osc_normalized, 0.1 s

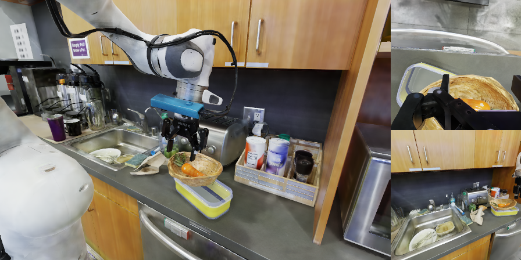R 340 -48 214, -15 10 -98, -7 99 11, 79. Camera -80 -370 483, 79 51 -33, 54 -84 1

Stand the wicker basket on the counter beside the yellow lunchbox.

[0.020, -0.050, -0.009, 0.023, -0.032, -0.098, -0.59]
